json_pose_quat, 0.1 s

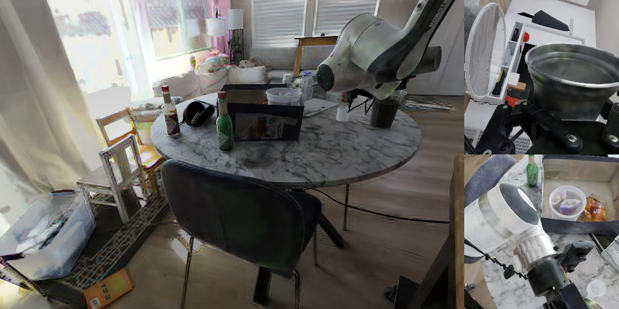R 327 -325 216, -43 -90 2, 20 -7 98, 83. Camera 264 579 326, 59 -65 -48, -76 -65 -5
{"arm": {"position": [0.327, -0.325, 0.216], "rotation": [0.676, 0.694, -0.081, -0.233], "gripper": 0.083}}

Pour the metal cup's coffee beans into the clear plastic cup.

{"arm": {"position": [0.349, -0.304, 0.225], "rotation": [0.650, 0.735, -0.149, -0.121]}}
